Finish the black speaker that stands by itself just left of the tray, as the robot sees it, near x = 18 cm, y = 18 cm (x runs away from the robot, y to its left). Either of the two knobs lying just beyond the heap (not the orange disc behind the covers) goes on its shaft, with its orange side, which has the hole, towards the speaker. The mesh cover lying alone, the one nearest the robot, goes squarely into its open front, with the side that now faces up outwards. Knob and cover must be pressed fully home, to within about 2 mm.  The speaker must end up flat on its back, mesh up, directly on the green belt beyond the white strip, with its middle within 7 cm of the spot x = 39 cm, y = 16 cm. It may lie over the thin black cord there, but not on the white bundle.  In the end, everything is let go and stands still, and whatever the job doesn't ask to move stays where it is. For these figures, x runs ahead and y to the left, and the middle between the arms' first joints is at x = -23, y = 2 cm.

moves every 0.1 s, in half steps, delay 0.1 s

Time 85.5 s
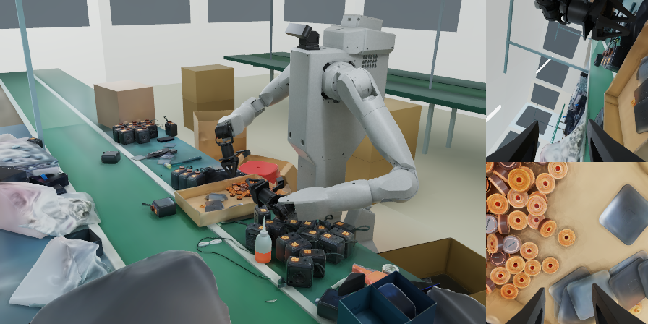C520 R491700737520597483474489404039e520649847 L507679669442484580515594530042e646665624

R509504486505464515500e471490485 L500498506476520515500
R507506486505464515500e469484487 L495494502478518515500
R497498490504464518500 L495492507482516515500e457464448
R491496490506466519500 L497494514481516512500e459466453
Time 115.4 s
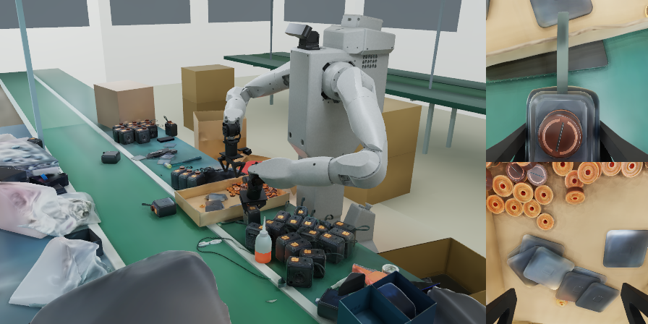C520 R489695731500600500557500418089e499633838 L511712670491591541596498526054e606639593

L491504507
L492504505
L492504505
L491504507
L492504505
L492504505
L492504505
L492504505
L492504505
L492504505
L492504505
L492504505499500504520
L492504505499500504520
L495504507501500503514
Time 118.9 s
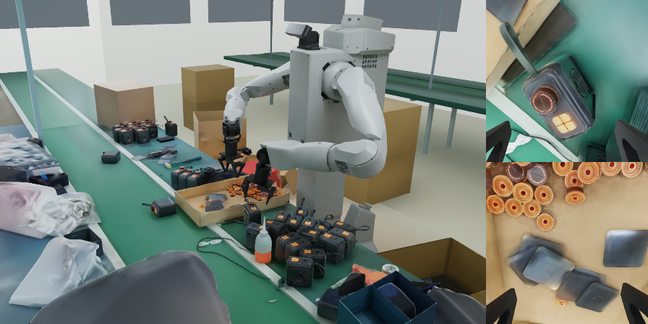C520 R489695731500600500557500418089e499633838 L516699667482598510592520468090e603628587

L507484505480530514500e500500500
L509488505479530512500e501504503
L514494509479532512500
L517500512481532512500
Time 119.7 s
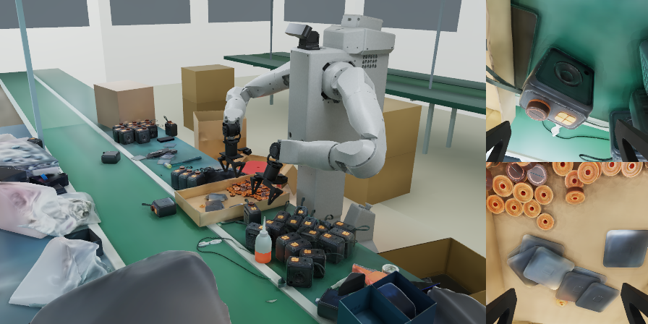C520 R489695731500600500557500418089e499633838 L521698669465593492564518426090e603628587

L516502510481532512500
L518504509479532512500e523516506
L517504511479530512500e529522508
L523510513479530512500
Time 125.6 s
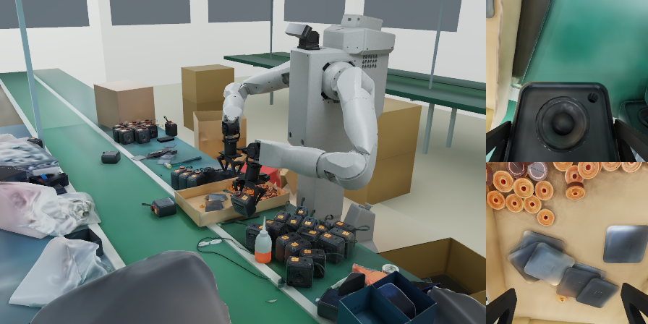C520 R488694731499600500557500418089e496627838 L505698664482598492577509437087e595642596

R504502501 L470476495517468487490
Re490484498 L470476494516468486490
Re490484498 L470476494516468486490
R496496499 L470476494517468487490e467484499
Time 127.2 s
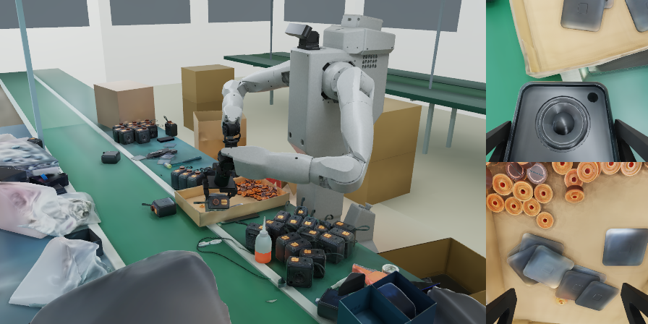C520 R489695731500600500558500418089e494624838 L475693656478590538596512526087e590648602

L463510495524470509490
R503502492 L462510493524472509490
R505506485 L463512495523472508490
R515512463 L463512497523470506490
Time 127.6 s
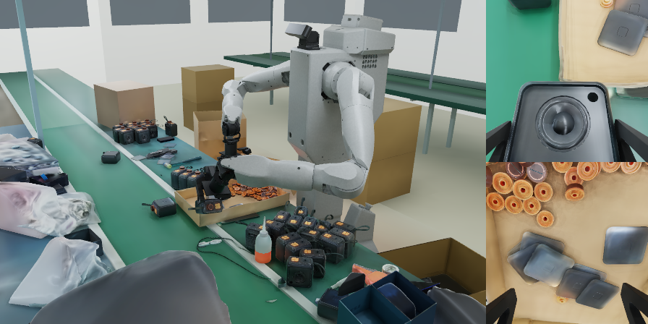C520 R489695730499600500557500418089e493624837 L466695654462581545586513548087e593655607

R522516446 L462508499525470507490
R531520432 L460508498524472509490
R534522429 L461508497524472511490
R533526431 L460510498524472509490
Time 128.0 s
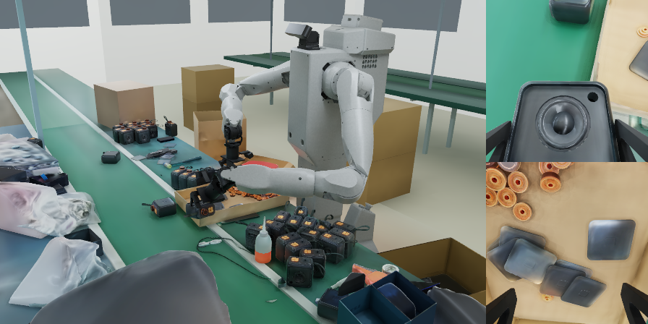C520 R491697721499600500557500417089e490628828 L458697651447571546572509568087e594663615

R533526431 L461512501524472509490
R529532442 L471528504519480507490
R525538454 L480544508515486505490
R518544474 L491558507509494503490
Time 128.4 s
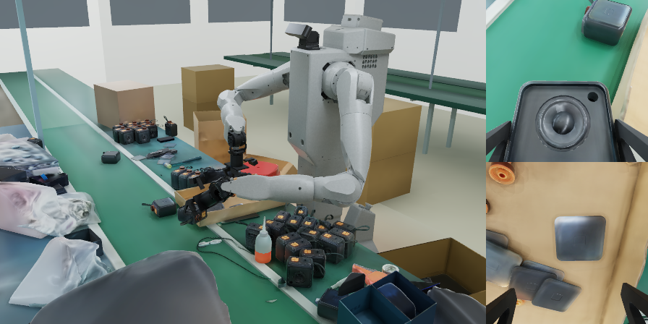C520 R496701709499600500557500418089e489634817 L451701649435562545559503581087e594670625

R512542490 L495556502
R508536496e517528495 L500550506
R505524498e516524497 L497522501
R509520499 L496514501
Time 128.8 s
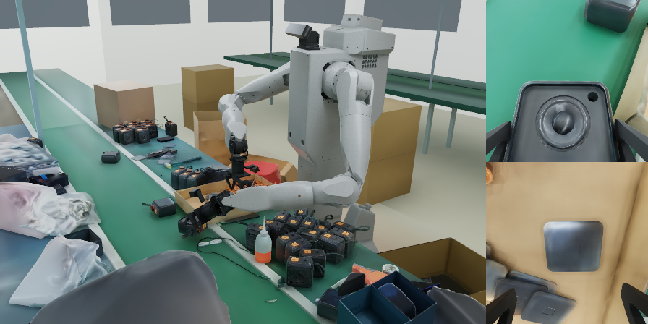C520 R497709707500600500556500417089e490638814 L451714650434561545557501582087e595673630

R508512496 L495514502e497508514
R501510496 L497518503
R501510496 L498514506
R503510497 L498506506
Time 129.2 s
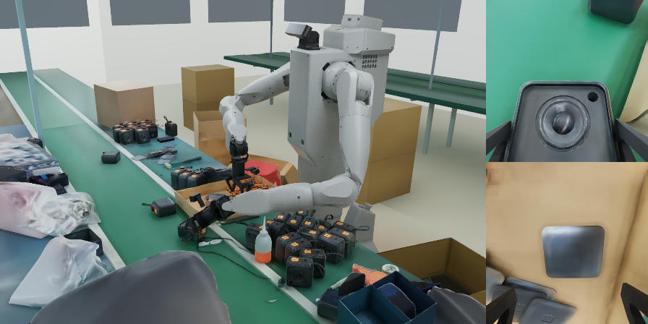C520 R497711707500600501556501417089e491640814 L450719649434560544557502582087e594675632

R505506498 L497502503
R505504498 L497506503
R505504498 L497508503
R505504498 L499508502
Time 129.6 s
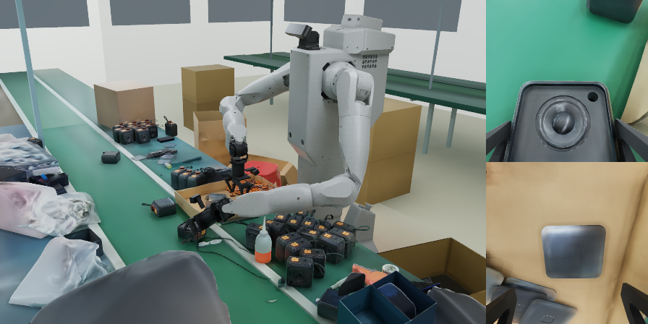C520 R497711707500600500556501417089e491640814 L450720650433559545557502582087e594675633

R505504498 L500508500
R505502498 L501506498
L501504498
Re506508502
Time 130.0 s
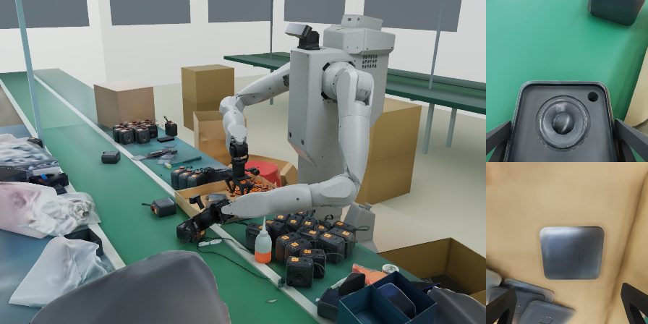C520 R498711707500600500557500418089e491640814 L449720650432558546557502582087e593675633

Re506508502 L503504499
hold
hold
hold
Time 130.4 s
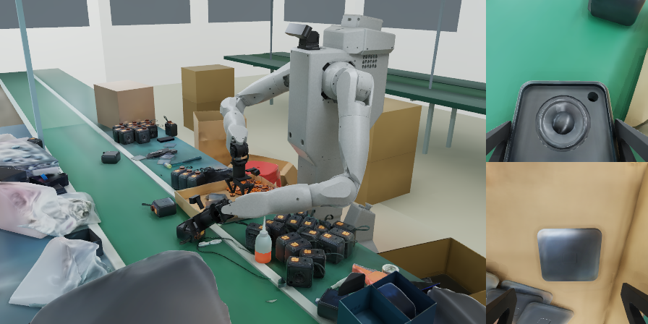C520 R498712706500600500557500418089e492641814 L449720650432558546557502582087e593675633

hold
hold
R500506500
R501512498 L500504500
R501526496 L500504500500500500514
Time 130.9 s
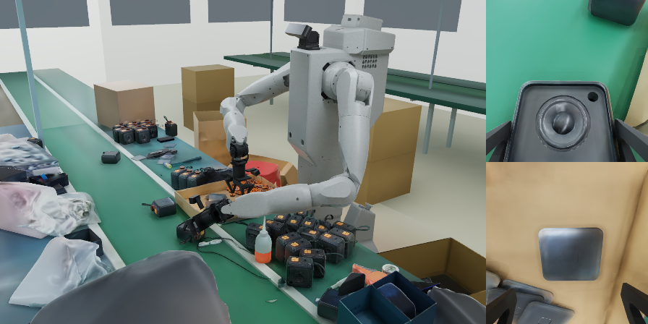C520 R498712707500600500557500418089e492642813 L449720650433558546557502582087e593675633

R504538495501502498500 L500504500500500500505
R505546498
R506552500
R506546500e522528499 L499490502
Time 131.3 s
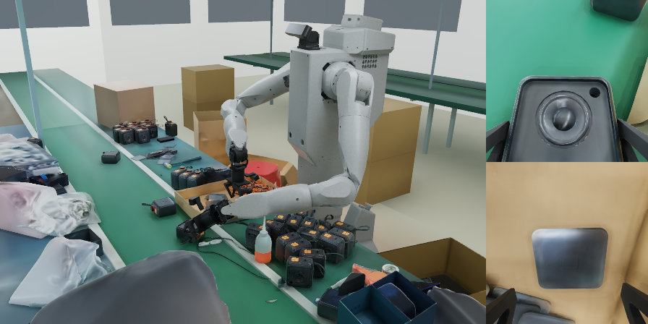C520 R497718705499600500556500417089e494644812 L449721649433559545557502582090e593675633

R506538502e522528499 L501490503
R510528502 L504486499
R506520500 L505482498
R501512498 L510474497
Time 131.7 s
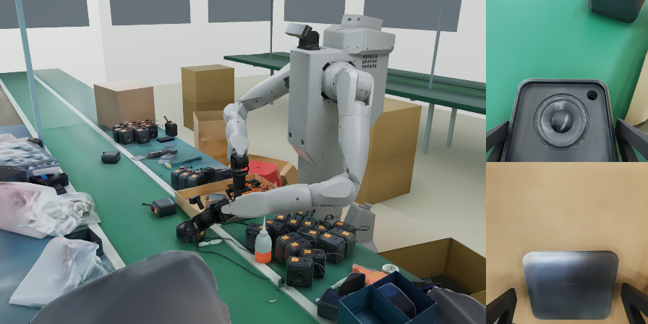C520 R498726706500600501556501417089e497648812 L449720650433559545557502582090e593675633

R500508500 L511468493
R500504500498502499477 L514454490
R501502498498502499477 L515444488
R501504503500502500487 L528438482
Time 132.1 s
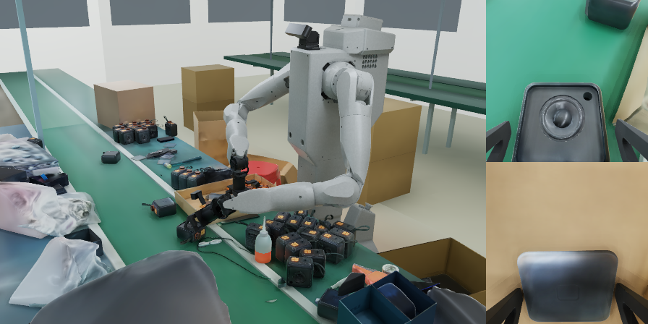C520 R498726705500600500556500417076e497649811 L451714649433559545557502582090e596674630

R501504504500500500493 L537438475
R501504504500500500493 L531460479
R499502502500500500493 L536470477
L545464469
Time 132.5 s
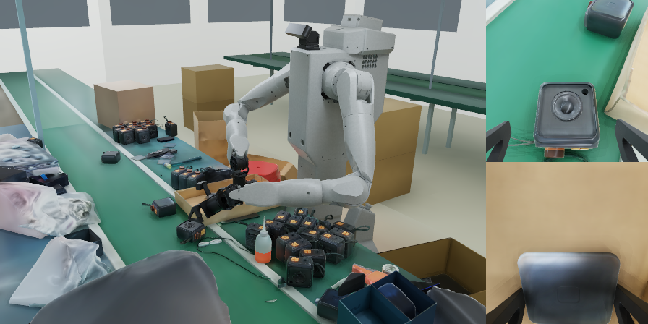C520 R498726705500600500556500417073e497649811 L457703643432559544557503582090e602671625

L551460476
R499490502 L554462468
R500478500 L554460462
R500470500 L555458465
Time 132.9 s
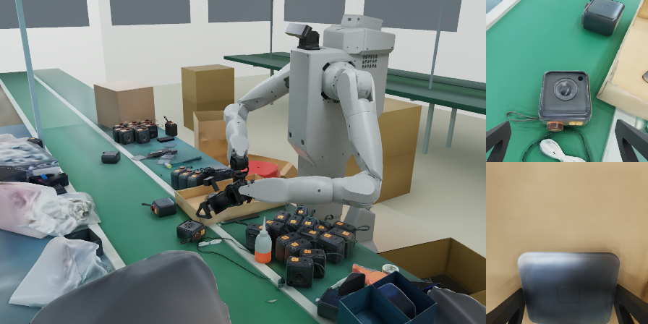C520 R499726705500600500557500418073e497648812 L466695638433558545557502582090e611669620

R501436498 L562458463
R492400497 L567452460
R482394485e475466499 L553466470
R474408478e472468488 L534482482
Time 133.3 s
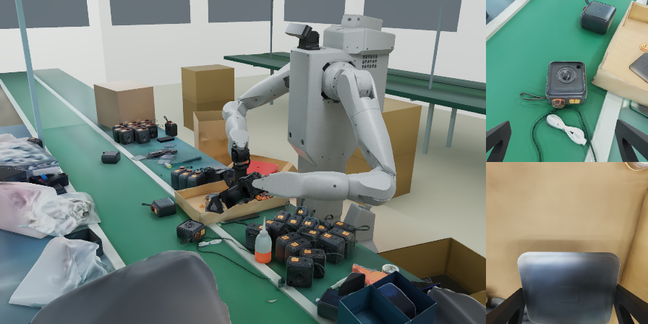C520 R500714706501600501557500418073e495645813 L477686630432558545557502582090e621664614

R480430480 L521490495
R473446469500504500490 L511492504
R464452453500508500490 L507498505
R463458449497508501504e464464453
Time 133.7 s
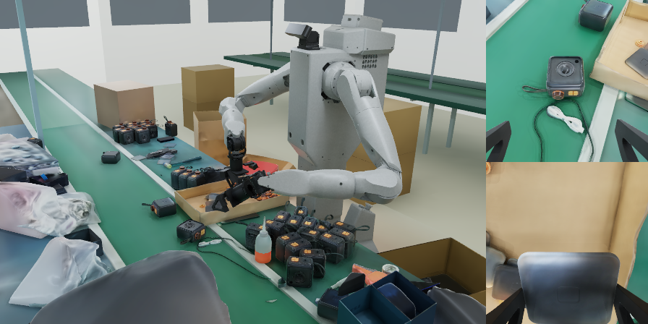C520 R495702702501600501555501416073e490640810 L481684629433559545557502582090e625662612

R458468445497516501500e465464449
R449474441499526502490
R464486459499520502490 L500496500
R474490454498524499504
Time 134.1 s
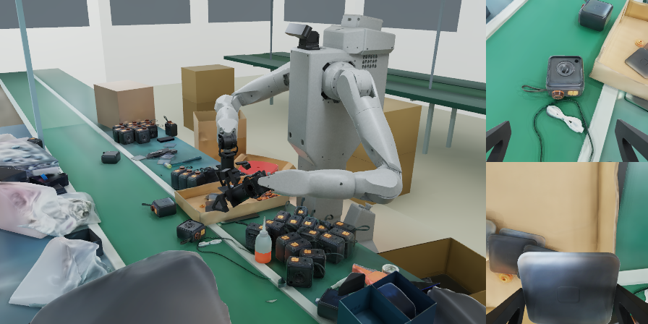C520 R485698692499600501543501410073e485636800 L481684629433559545557502582090e625662612

R468492448499534497500e482482449
R451494440501540498490e480478438
R444480431497538501490
R468482452497522501504
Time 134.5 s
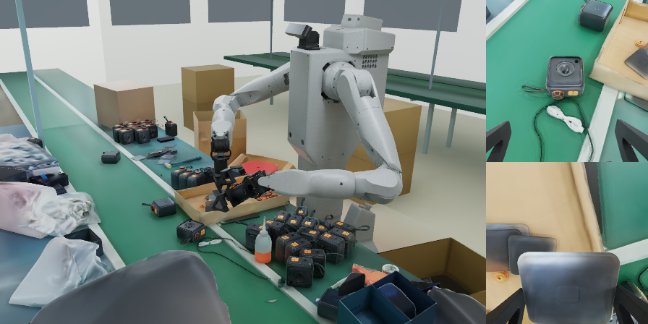C520 R478698684500600501520501402073e484635792 L481684629433559545557502582090e625661612

R475490457498522499500
R469494451500532500490e491482448
R451496442500540500490e490480435
R448482430497538501504
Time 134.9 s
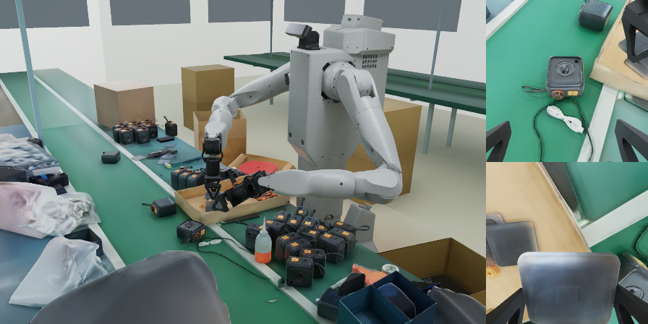C520 R471698676500600502498502400073e483634783 L481684629433559545557502582090e625661612

R471480451497522501500
R474486454498522499490
R466490445498530499490
R471496462500524500504e497480456
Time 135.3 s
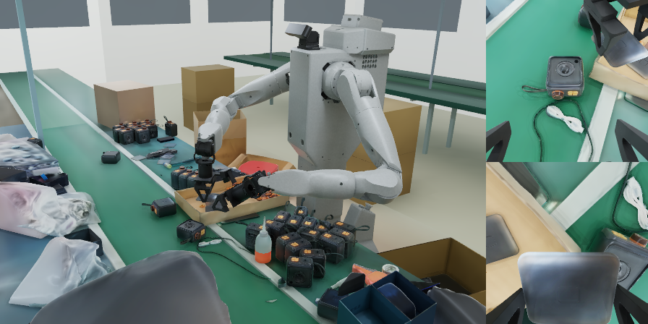C520 R463697667500600501477501403073e483632772 L481684629433559545557502582090e625661612

R476488453498522499500e496478452
R466482445498530499490
R469488457497524501490
R476490460498520499504
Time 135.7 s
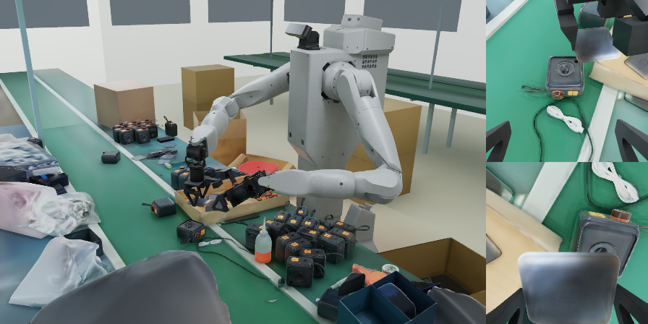C520 R456697659500600501459501409073e484631763 L481684629433559545557502582090e625661612

R478494460499522497500
R473496463498522499490
R486500467498514499490e505486463
R494508475498508499504e503488474
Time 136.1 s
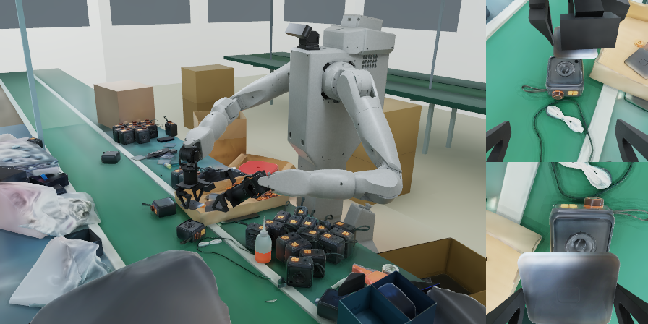C520 R451698653501600501446501416073e485630755 L481684629433559545557502582090e625661612

R492506482499506502500
R494506487498506499490
R497504490
R501506492498502499504
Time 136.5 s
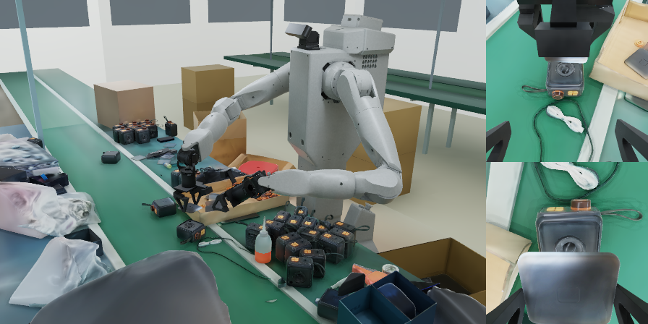C520 R449700651500600501442500418073e486630751 L481684629433559545557502582090e625661612

R505510493
R506512494501500498490
R506510494
R505504493498498499504
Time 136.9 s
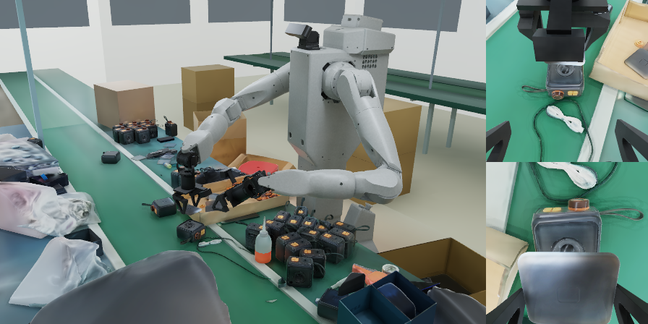C520 R449702651500600501441501419073e487630750 L481684629433559545557502582090e625661612

R506498494
R503498497498498499490
R504496495
R503496497500500500504
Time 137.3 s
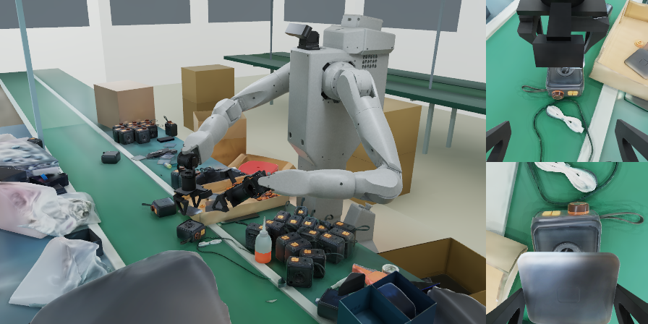C520 R449702650500600500442500419073e487631750 L481684629433559545557502582090e625661612

R501496496
R501498498500500500490
hold
R500498500500500500504
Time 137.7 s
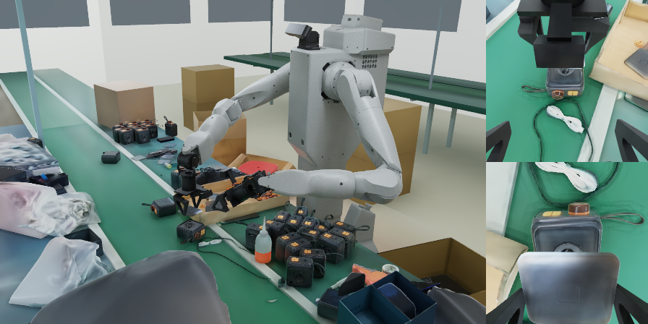C520 R449703650500600500442500419073e487631750 L481684629433559545557502582090e625661612

R499506502501500496500
R497512501503500492490
R498518499505500493490
R501518498504500495504
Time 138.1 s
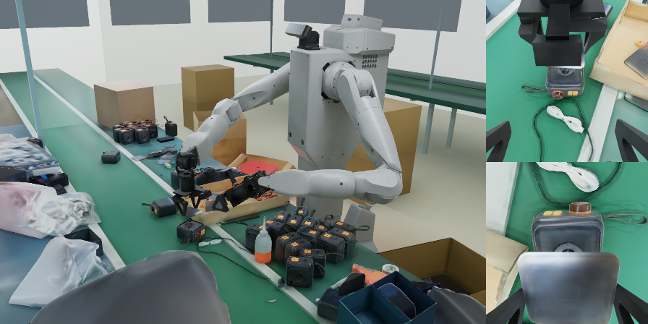C520 R449704650503600501442503419073e488631748 L481684629433559545557502582090e625661612

R506518496
R507518498501500496490
R504516499
R503516499501500496504
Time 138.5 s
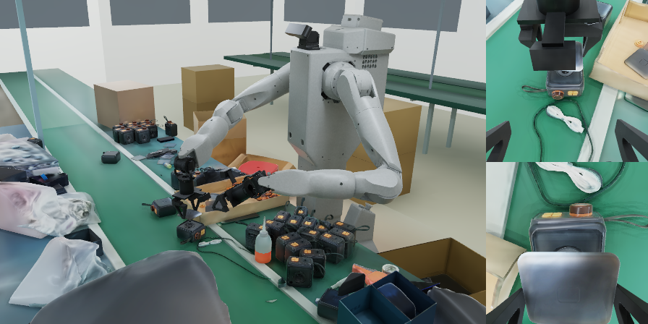C520 R449706650505600503442505419073e489631746 L481684629433559545557502582090e625661612

R503516499
R505514498501500498490
R507508498
R505504498500498500504
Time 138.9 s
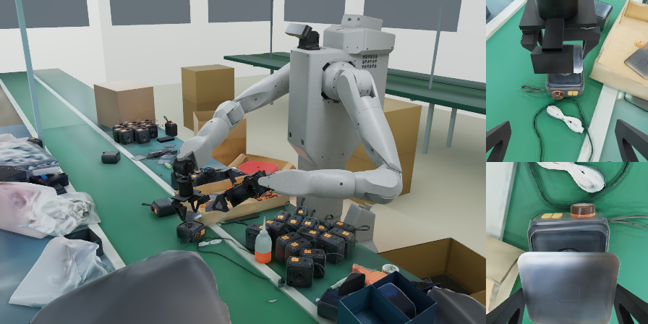C520 R449709650506600503442506419073e490632744 L481684629433559545557502582090e625661612

R503502499
R503502499500500500490
hold
R501502498500500500504
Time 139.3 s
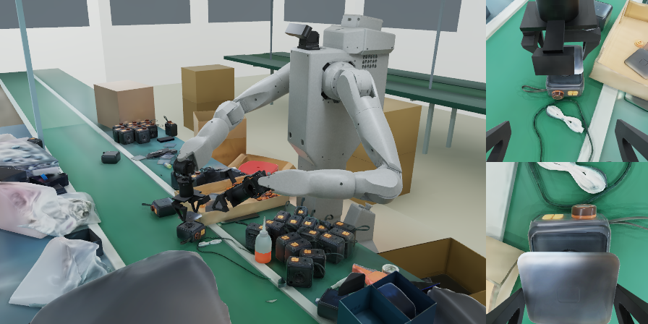C520 R449709650506600504442507419073e491632744 L481684629433559545557502582090e625661612

R503510499
R504518499500500500490
R506530502
R505538504
